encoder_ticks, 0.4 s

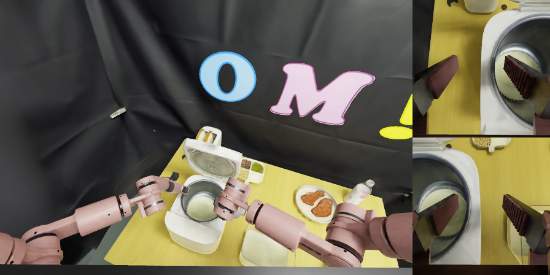R joints -63 115 59 -51 -30 71 81, 439 -103 187, 48 -17 -86, -36 -93 -2, 64. L joints -103 -109 132 -65 21 57 -46, 526 120 185, 47 -18 -87, -35 -94 0, 64. Torso joints 371. Base. Camera 60 -1 975, 70 0 -71, 1 -100 0
1326,3351,2719,1466,1710,2859,2970,64,871,810,3551,1313,2290,2695,1519,64,371,0,0,2048

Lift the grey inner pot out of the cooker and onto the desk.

1345,3364,2736,1545,1694,2809,2992,65,871,807,3551,1355,2301,2660,1506,65,371,0,0,2048
